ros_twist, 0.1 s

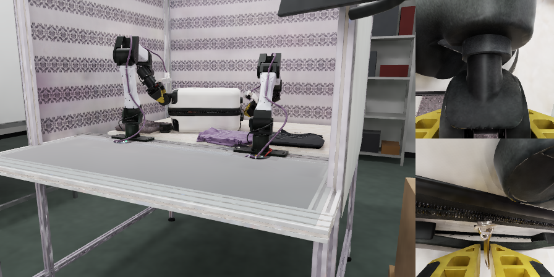R 460 -74 88, 0 86 -51, 87 25 42, 6. L 224 281 160, 19 -55 -82, -95 -32 -1, 44. Camera -1213 -687 312, 88 44 -20, 45 -89 0

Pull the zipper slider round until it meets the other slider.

right_twist: {linear: {x: -0.008, y: 0.008, z: -0.001}, angular: {x: 0.05, y: 0.07, z: 0.00}}
right_gripper: {position: 0.000}
left_twist: {linear: {x: 0.001, y: 0.000, z: 0.004}, angular: {x: 0.00, y: 0.00, z: 0.00}}
left_gripper: {position: 0.000}
